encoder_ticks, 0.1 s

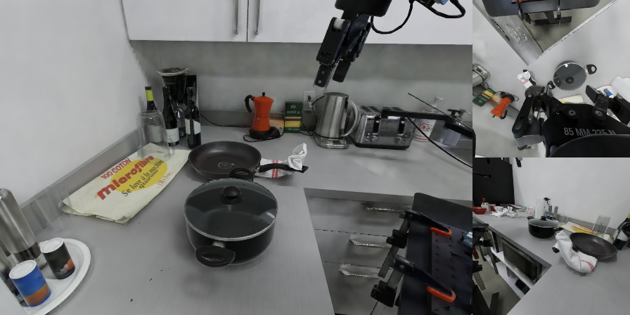R joints 2 -35 12 -147 1 124 15, 407 93 427, 21 -4 -98, 5 100 -3, 87. Camera 277 540 497, 54 -71 -45, -79 -61 1
2071,1646,2189,376,2060,3463,2222,87

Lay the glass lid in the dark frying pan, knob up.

2074,1712,2191,371,2056,3545,2197,83
